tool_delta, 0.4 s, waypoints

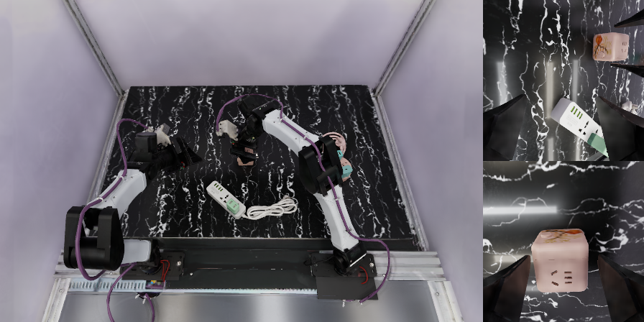R -7 902 557, -49 87 -1, 0 1 100, 77. L -195 851 486, 48 62 62, 79 -62 1, 82. Camera 955, -1 87 50, 100 2 0

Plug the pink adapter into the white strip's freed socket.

R527508408494501506499 L526568531468494546501
